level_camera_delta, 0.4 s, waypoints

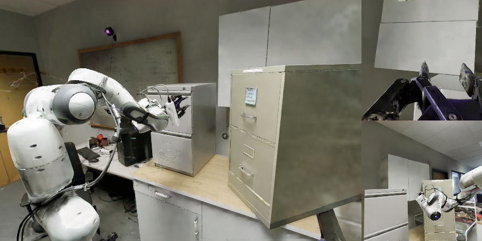R 31 144 1034, 78 -28 56, 19 96 21, 51. Camera 744, -1 24 97, 100 4 0

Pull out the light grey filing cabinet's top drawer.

R432483549505491496499
